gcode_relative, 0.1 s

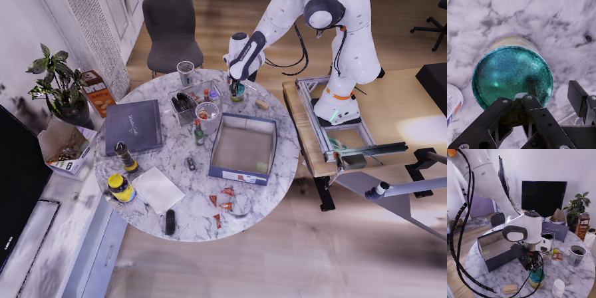R 438 -211 86, 0 -1 -100, 36 93 -1, 40. Camera 639 800 1136, -7 -53 -85, -99 13 0

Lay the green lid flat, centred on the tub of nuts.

G91 G1 X0.0 Y0.1 Z2.6 A0.0 B0.0 C0.0 S39.5
